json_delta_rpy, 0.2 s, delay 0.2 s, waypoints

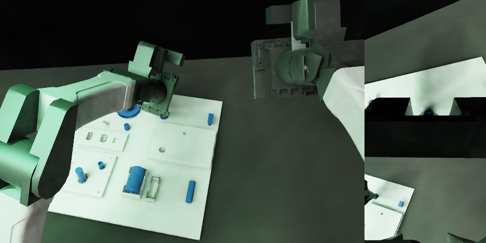R 330 -248 215, 72 1 -69, 0 -100 -2, 70. L 463 -34 33, 57 -36 -74, -53 -85 0, 12. Camera -121 -8 717, 62 -8 -78, -13 -99 0

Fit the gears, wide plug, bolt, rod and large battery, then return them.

{"right": {"position": {"x": 0.2, "y": 0.1, "z": 0.1}, "rotation": {"roll": 0.1, "pitch": 0.0, "yaw": -0.4}}, "left": {"position": {"x": -3.3, "y": -0.4, "z": 7.5}, "rotation": {"roll": -0.5, "pitch": -0.5, "yaw": 0.0}, "grip": 0.00}}
